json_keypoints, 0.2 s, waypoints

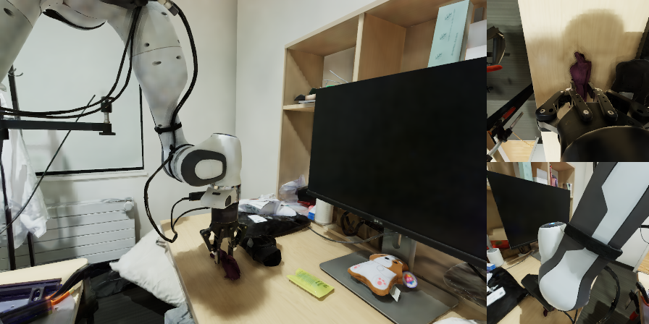R 479 137 20, -1 1 -100, 100 2 -1, 35. Camera 241 -441 387, 45 88 -15, 89 -45 2
{"arm": {"points": [479.4, 136.1, 139.6, 451.4, 136.3, 19.7, 506.2, 137.3, 19.5]}}

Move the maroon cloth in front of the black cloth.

{"arm": {"points": [479.0, 137.8, 134.5, 431.4, 137.6, 14.4, 527.4, 137.7, 14.7]}}
